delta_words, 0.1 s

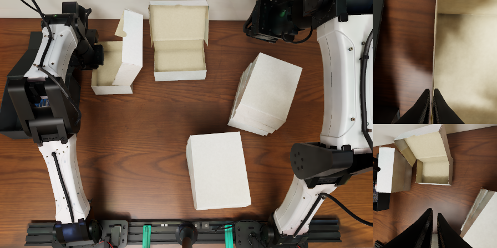R 159 466 395, -44 80 41, 90 41 16, 3. L -290 749 462, 0 99 15, 100 -1 5, 2. Camera 790, 3 94 33, 100 -3 0

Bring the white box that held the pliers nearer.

R right 0 tipaway 0 L up 9 away 1 tipaway 0 close 1
